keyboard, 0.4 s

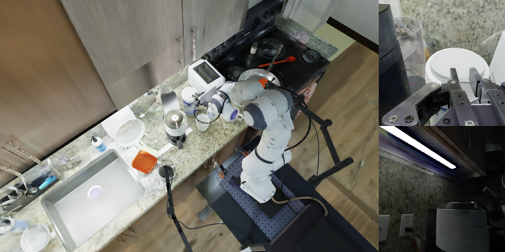R 25 1323 925, -64 38 66, 71 -1 70, 21. Camera 1556, -1 89 47, 100 1 0

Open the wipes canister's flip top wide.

> a5 r15 w6 k7 l6 x21
